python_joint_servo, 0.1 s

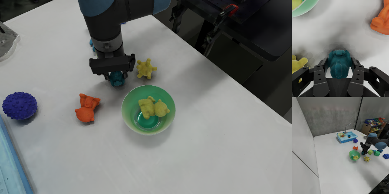R joints -197 -50 113 -153 -90 -74, 565 -30 40, 0 0 -100, 84 -54 0, 46. Camera 713 280 533, -31 -33 -89, -75 66 1
arm.servo_j([-3.433, -0.875, 1.976, -2.673, -1.569, -1.295])
arm.gripper.move(0.046)

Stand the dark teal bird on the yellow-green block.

arm.servo_j([-3.438, -0.997, 1.976, -2.551, -1.569, -1.300])
arm.gripper.move(0.005)
